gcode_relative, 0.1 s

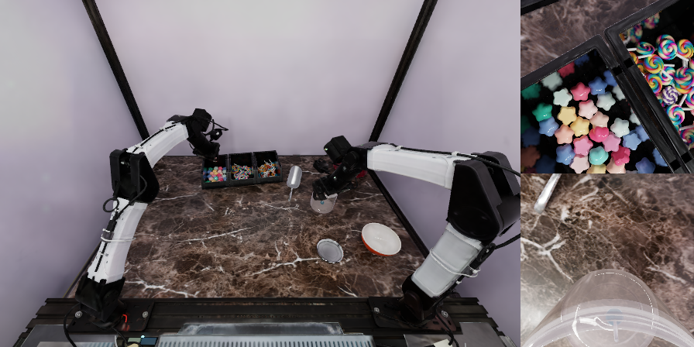R 350 -238 113, 32 15 -94, 40 -92 -1, 85. L 552 199 129, 42 -23 -88, -38 -92 7, 20. Camera -173 2 651, 76 0 -64, 0 -100 0

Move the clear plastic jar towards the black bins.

T1 G91 G1 X-1.7 Y8.2 Z1.1 A0.0 B-0.2 C1.1 S82.3
T2 G91 G1 X0.1 Y-0.4 Z1.1 A-0.1 B-0.2 C0.0 S15.7
